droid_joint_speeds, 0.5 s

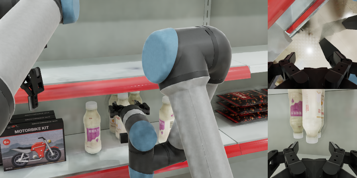R joints -169 -59 126 -246 -109 180, 584 -92 176, 99 -13 -3, 13 99 0, 67. L joints -203 -116 101 -74 -90 18, 322 270 315, -1 -1 -100, -65 -76 1, 85. Camera -487 257 610, 89 -32 -32, -34 -94 0

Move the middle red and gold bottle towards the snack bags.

[-0.02, 0.02, -0.04, 0.02, 0.02, 0.00, 0.20, 0.00, 0.00, 0.00, 0.00, 0.00, 0.00, 0.00]
